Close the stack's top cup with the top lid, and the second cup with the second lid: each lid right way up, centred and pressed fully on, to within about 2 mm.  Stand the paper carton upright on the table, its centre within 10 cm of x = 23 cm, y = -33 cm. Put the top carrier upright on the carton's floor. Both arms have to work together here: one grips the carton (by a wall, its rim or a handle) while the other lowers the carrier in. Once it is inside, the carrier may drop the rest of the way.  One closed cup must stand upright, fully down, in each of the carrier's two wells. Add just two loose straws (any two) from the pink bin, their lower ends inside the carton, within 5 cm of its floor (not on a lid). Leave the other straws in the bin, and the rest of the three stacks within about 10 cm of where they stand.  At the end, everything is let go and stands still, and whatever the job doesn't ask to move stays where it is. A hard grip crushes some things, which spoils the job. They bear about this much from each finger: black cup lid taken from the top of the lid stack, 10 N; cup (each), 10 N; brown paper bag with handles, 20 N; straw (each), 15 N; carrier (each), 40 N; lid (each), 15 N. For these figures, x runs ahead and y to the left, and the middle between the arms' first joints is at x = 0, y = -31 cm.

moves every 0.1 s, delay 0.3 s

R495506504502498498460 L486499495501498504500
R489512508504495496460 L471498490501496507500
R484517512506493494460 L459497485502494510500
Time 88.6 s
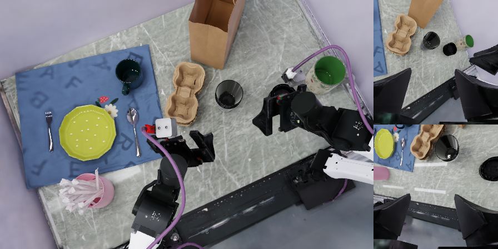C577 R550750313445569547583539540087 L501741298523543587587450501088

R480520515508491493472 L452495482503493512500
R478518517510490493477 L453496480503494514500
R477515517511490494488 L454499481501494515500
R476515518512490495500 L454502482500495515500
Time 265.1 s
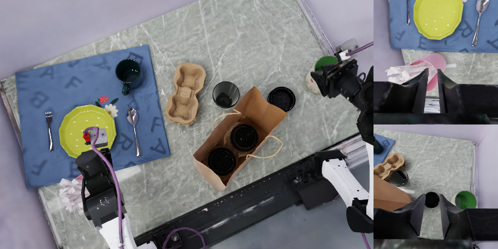C577 R583740340450544575584501555030 L430773279464577553593527524020

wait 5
L500501500500500499485
L500501500500500499485
L500501500500500499490
hold
hold
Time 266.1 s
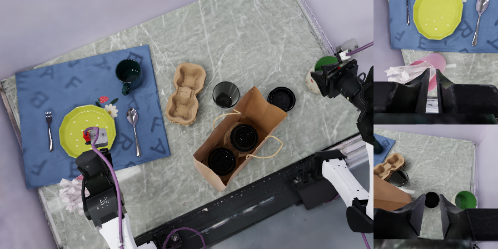C577 R583740340450544575584501555030 L430773280465577553593527524016

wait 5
L503478505
L507456510
L510435514
L514425514
L518430505499498501500
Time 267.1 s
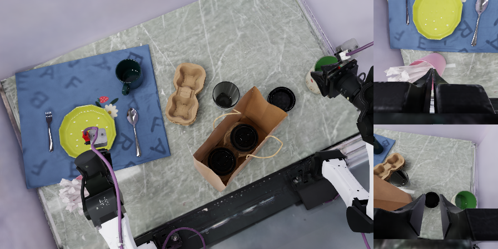C577 R583740340450544575584501555030 L430772280465577553594526523004

L520436498498498500500
L524440490499498501500
L526441485501498502500
L534450489504502500500
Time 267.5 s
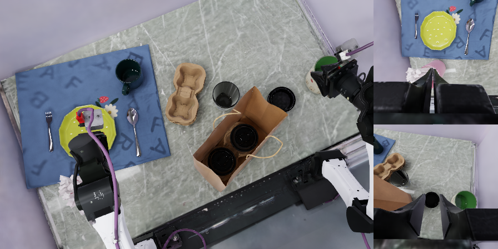C577 R583740340450544575584501555030 L433747289465573559594526522004

L540459494506506498500
L542473500506508495500
L541481506506510493500
L534488506505509493500
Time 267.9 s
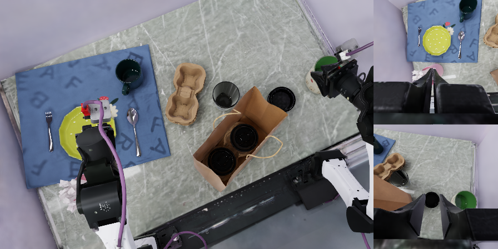C577 R583740340450544575584501555030 L441726291466566567594527521004

L535487509506510492500
L538484511508512492500
L537482512509512492500
L539483512509513492500
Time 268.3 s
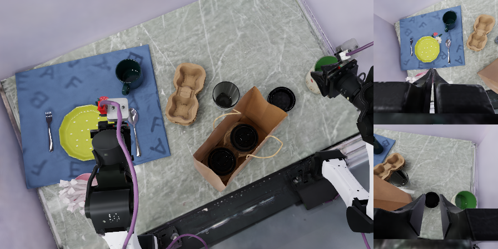C577 R583740340450544575584501555030 L452718294477561576597521512004

L540481513510513491500
L537483512509512492500
L539479514511513491500
L541476516513514491500
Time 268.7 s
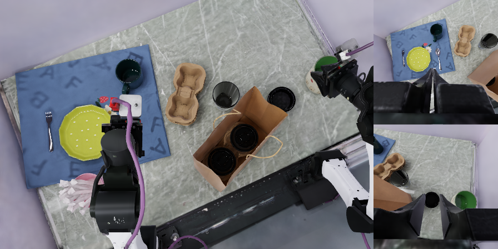C577 R583740340450544575584501555030 L462713299490555583599515502004

L537475515513512492500
L540472515514513491500
L542470515515514491500
L541471514515513491500
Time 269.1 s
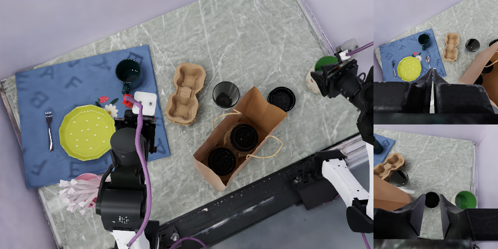C577 R583740340450544575584501555030 L472710303504549587599509490004

L544469513515514491500
L546470511514514491500
L546472509512514492500
L548471504512513492500
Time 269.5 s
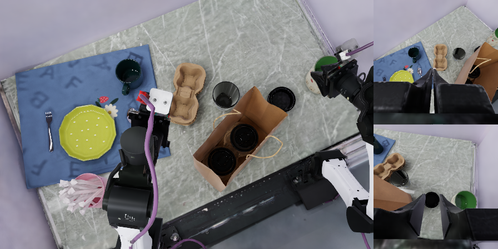C577 R583740340450544575584501555030 L482704307518539591598505479004

L549470500512513492500
L543467494513511492500
L542464488513511492500
L542466485512511492500
